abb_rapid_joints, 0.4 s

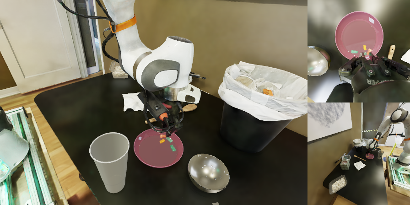R joints -38 31 14 -131 -19 161 4, 479 -182 56, 0 2 -100, 22 97 2, 25. Camera 127 -486 497, 56 62 -56, 76 -65 5
MoveAbsJ [-37.8,30.9,13.7,-131.3,-19.1,160.7,4.3], vmax, fine, tool0;
g_MoveTo 24.9;

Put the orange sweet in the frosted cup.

MoveAbsJ [-38.6,32.2,13.3,-133.2,-24.6,163.5,-7.9], vmax, fine, tool0;
g_MoveTo 24.6;
